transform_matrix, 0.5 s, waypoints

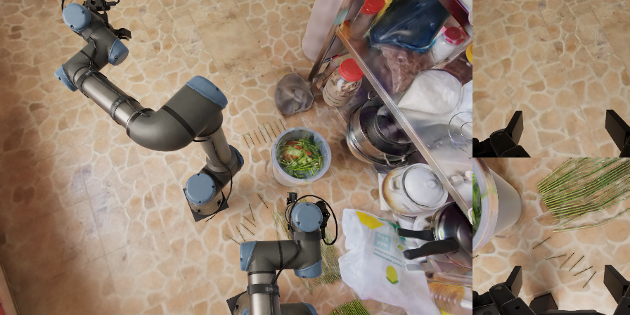R 268 33 368, 9 11 -99, -40 -91 -13, 88. L -77 930 490, 17 47 -87, 94 -33 0, 87. Camera 43 9 1406, 12 28 -95, 91 -41 0
right matrix: 0.912 -0.402 0.086 0.268 -0.410 -0.906 0.108 0.033 0.034 -0.134 -0.990 0.368; gripper: 0.088
left matrix: 0.284 0.944 0.167 -0.077 0.818 -0.330 0.471 0.930 0.500 0.003 -0.866 0.490; gripper: 0.087

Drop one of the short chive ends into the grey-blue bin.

right matrix: 0.823 -0.569 0.003 0.145 -0.569 -0.823 0.003 0.089 0.001 -0.004 -1.000 0.282
left matrix: 0.283 0.944 0.167 -0.077 0.818 -0.329 0.471 0.930 0.500 0.003 -0.866 0.490
